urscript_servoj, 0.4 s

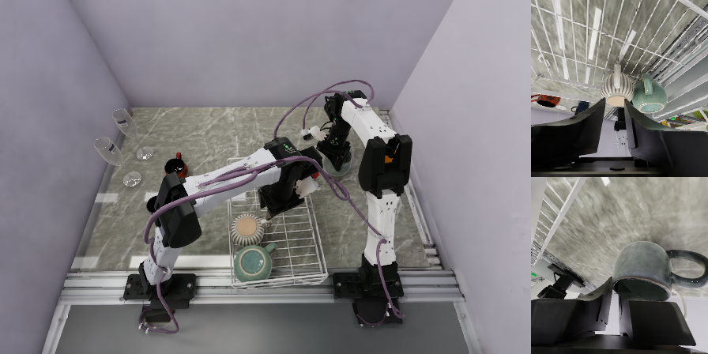R joints 8 131 117 -87 -8 -52, 377 -252 97, -21 12 -97, 84 -48 -24, 9. L joints -61 119 115 -87 0 5, 181 -11 166, 0 1 -100, -91 -41 0, 38. Camera -119 10 854, 51 -2 -86, -1 -100 1
servoj([0.1389, 2.2909, 2.0371, -1.5180, -0.1385, -0.9119]) # right
rq_move(228) # right
servoj([-1.0588, 2.0815, 2.0010, -1.5135, 0.0021, 0.0797]) # left
rq_move(144) # left

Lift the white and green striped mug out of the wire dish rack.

servoj([0.1367, 2.2841, 2.0190, -1.5010, -0.1430, -0.9115]) # right
rq_move(255) # right
servoj([-1.0594, 2.0873, 1.9887, -1.5013, 0.0071, 0.0812]) # left
rq_move(146) # left
